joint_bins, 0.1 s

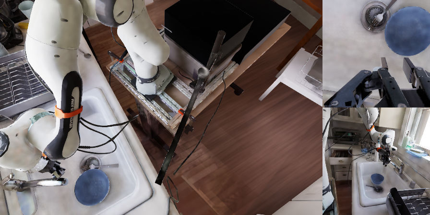R joints 2 14 10 -122 -4 136 15, 563 106 111, 0 -1 -100, 0 100 -1, 30. Camera 358 475 918, -30 -31 -90, -72 70 0

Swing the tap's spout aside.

131 134 128 137 127 125 134 89
